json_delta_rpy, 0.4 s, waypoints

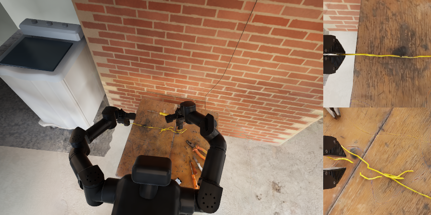R 571 -148 60, 1 0 -100, 91 42 0, 21. L 577 265 19, 25 -11 -96, -97 5 -25, 2. Camera -118 -45 1323, 56 3 -83, 9 -100 2

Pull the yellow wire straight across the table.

{"right": {"position": {"x": 17.8, "y": 44.7, "z": -7.4}, "rotation": {"roll": 0.4, "pitch": -0.1, "yaw": -12.0}, "grip": 0.20}, "left": {"rotation": {"roll": 0.0, "pitch": 0.0, "yaw": 0.1}, "grip": 0.00}}
